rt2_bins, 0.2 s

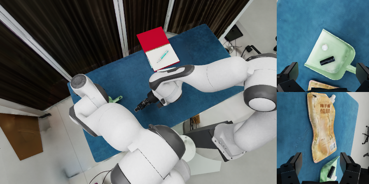R 358 193 96, -14 77 -62, -14 60 78, 56. L 492 411 153, 0 0 -100, 55 -84 0, 85. Camera 169 281 1135, 27 -11 -96, -40 -92 0

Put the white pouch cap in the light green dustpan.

0 129 125 132 128 128 128 1 128 128 128 128 128 128 0
